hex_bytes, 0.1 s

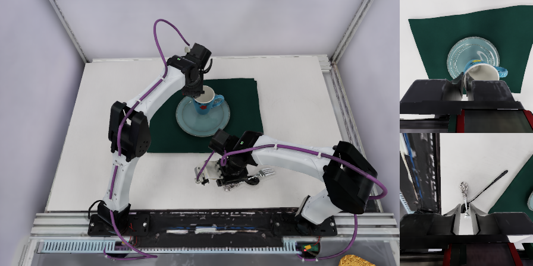R 88 882 311, -22 97 -7, -26 1 96, 26. L -48 824 623, 3 87 48, 100 1 -7, 6. Camera 957, -3 87 48, 100 3 0

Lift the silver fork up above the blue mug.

800800800806809808AFF800800800800800800FFF
